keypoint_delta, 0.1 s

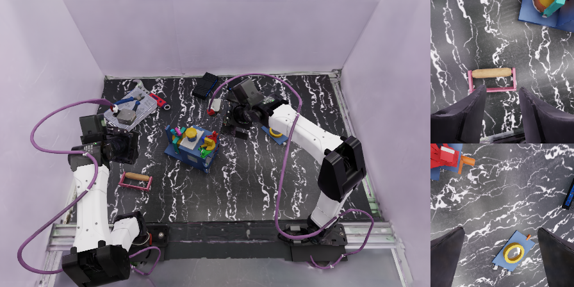R 68 787 542, -42 81 40, 18 -36 91, 85. L -288 757 405, 16 77 62, 97 0 -25, 36. Camera 962, -1 87 50, 100 1 0

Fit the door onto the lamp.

R519518519564525489523516499 L500500500500500500500500500
